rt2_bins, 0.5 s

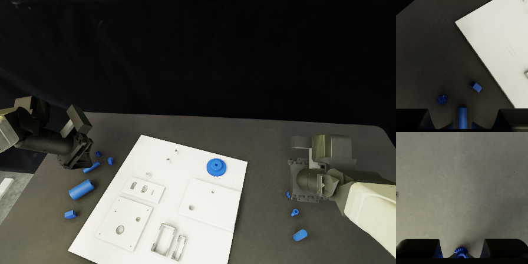R 434 -251 27, 50 1 -87, 0 -100 -1, 13. L 472 364 40, 36 -36 -86, -71 -71 0, 26. Camera 198 -25 569, 62 9 -78, 10 -99 -3

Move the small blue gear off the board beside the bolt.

0 128 128 128 127 128 127 152 128 128 128 128 128 128 166
